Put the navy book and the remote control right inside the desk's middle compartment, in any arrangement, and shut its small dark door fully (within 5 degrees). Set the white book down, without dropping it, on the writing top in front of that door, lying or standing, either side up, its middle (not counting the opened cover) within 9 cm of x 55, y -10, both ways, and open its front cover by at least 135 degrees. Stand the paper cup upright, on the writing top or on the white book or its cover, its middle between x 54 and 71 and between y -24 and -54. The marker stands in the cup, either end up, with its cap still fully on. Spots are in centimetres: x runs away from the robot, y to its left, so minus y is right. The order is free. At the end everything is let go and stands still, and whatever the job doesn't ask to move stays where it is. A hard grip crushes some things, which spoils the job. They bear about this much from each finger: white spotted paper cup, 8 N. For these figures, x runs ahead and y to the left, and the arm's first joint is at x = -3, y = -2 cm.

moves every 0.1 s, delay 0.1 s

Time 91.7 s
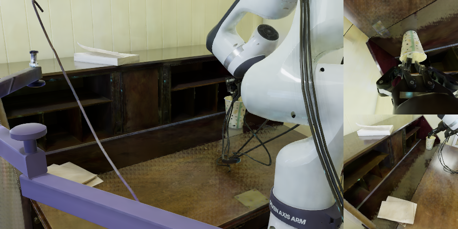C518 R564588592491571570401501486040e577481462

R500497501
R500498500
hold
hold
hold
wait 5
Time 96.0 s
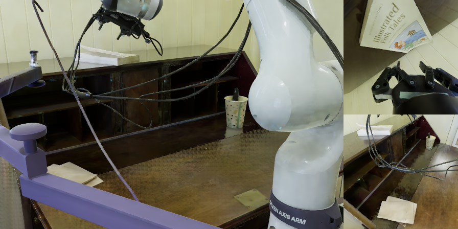C518 R443532601452563561414452481069e531487461

R494512507
R495508506
R497503504
R498499501
R500497499
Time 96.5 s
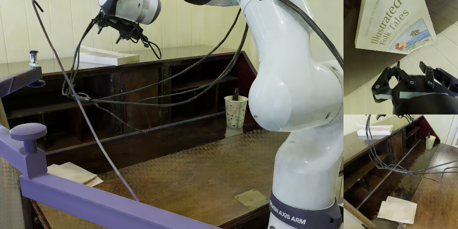C518 R442535603452563561414453481069e529490463

R501497498
R502499498
R502500498
R502501497
R501500497
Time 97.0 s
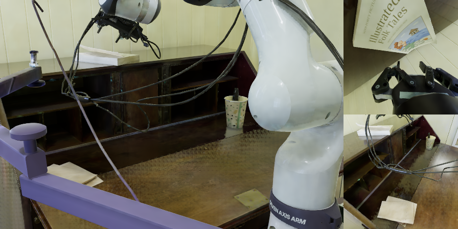C518 R442535603451563561414452481069e529491463

R501500497
R501500497
R502500498
R502500498
R495512505
R489523512
R487525515
R483530521
R479531526
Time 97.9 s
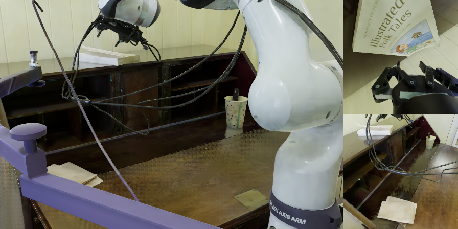C518 R441540604452564559414453481069e529493465

R480525524
R482518521
R486510516
R489503512
R486499503502499501500
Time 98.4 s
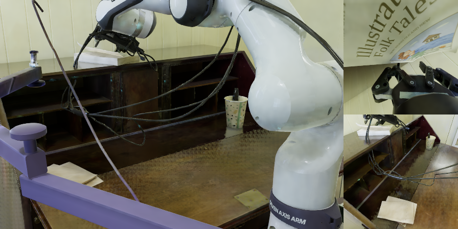C518 R438548609452564559414453480069e526502469

R483499496
R480500489501498501500
R479501486501497501500
R480501483501497501500
R480502481501497501500
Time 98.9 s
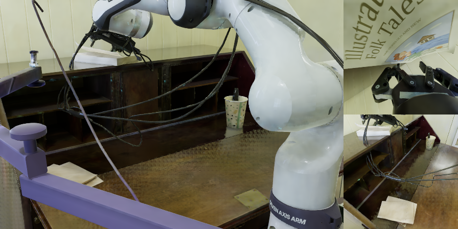C518 R433547606450564559414453478069e524503469

R481503478501496500500
R482503476501496500500
R483503475501496500500
R484503474501496500500
R485504473501496500500
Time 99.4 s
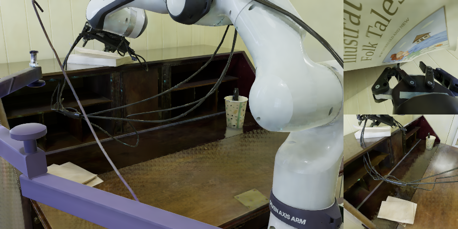C518 R427547601447564556416453475069e524501467

R486504473501496500500
R488505473501497500500
R489505473501497500500
R489505472501497500500
R490505471501496501500
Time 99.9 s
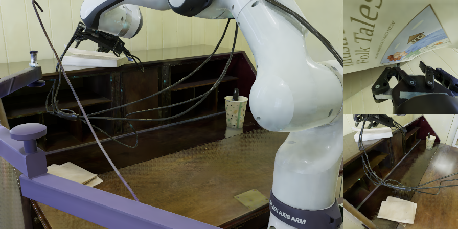C518 R422546593445564554417453470069e524497465

R490505471501496501500
R492505471501496501500
R493505472500497501500
R495505472500497501500
R496505473500497501500
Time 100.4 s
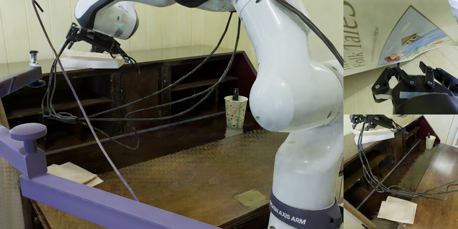C518 R418546585442564551418453466069e524493462

R497506475
R499506478500498501500
R501506484
R502506486
R502506488500499501500
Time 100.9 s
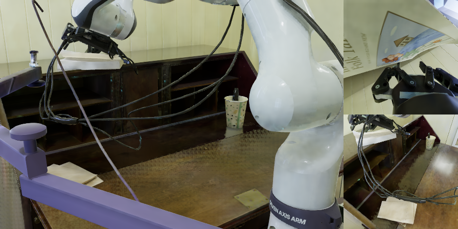C518 R416546578440564549420454462069e526489459

R501506487
R501506488
R501506488
R501506489499500501500
R501506491
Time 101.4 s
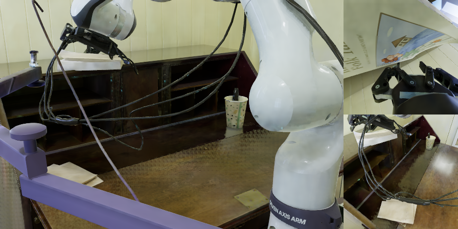C518 R415546575440564548420454461069e526487458

R501506493
R502506495
R502506495
R502506496
R502506496
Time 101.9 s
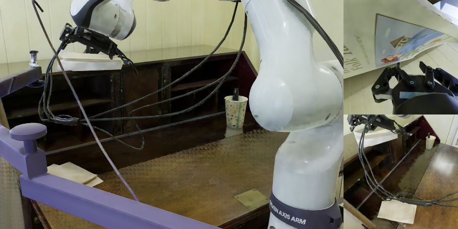C518 R415546574439564548421453461069e526487458

R502506497
R502506497
R501506498
R501506499
R501506499
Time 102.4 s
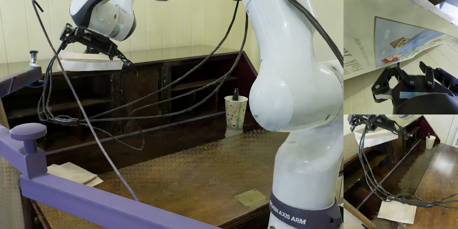C518 R415546573439563548421453461069e527486457

R500506499
R500506499
R500506499
R500506499
R500506499
R500506499
R500506499
R500483505
R500461511
R510454495504495489519
R520449480509491479519
R528452464513489471516
R534458454515489467506
